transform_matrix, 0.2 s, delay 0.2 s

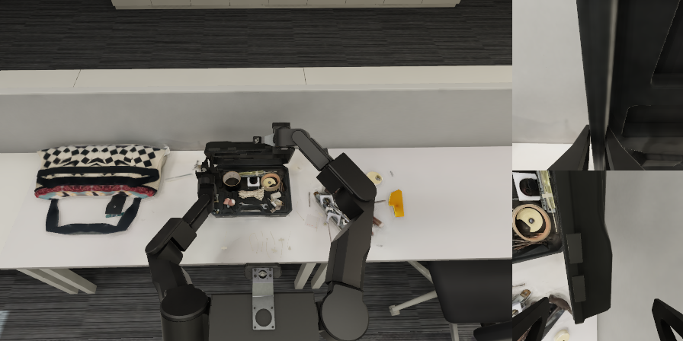R 650 -89 327, 57 0 -82, 82 -1 57, 88. L 695 213 159, 99 0 10, 0 -100 0, 11. Camera -128 25 1306, 55 -2 -84, -2 -100 1
right matrix: 0.011 0.823 0.567 0.650 1.000 -0.014 0.001 -0.089 0.008 0.567 -0.823 0.327; gripper: 0.088
left matrix: -0.104 0.004 0.995 0.695 0.003 -1.000 0.004 0.213 0.995 0.003 0.104 0.159; gripper: 0.011

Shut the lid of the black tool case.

right matrix: 0.009 0.831 0.556 0.666 1.000 -0.007 -0.006 -0.088 -0.001 0.556 -0.831 0.298; gripper: 0.076
left matrix: -0.102 -0.002 0.995 0.695 0.004 -1.000 -0.002 0.211 0.995 0.003 0.102 0.157; gripper: 0.000
